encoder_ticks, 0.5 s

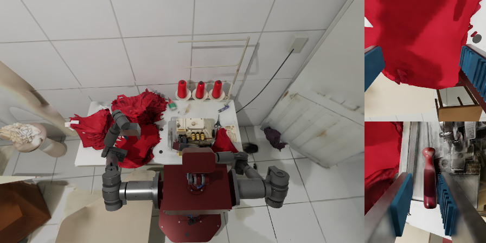R joints 142 -103 7 93 20 -78 -80, 347 88 122, 47 49 -74, 9 -86 -51, 24. L joints -130 -71 116 -117 -51 137 -50, 370 372 192, 1 -4 -100, -4 -100 4, 74. Camera -148 48 1330, 49 0 -87, -1 -100 -1
3666,871,2128,3102,2274,1157,1139,24,565,1236,3362,722,1469,3603,1484,74

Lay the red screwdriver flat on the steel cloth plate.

3679,872,2152,3131,2308,1136,1125,20,565,1236,3362,722,1469,3603,1484,74
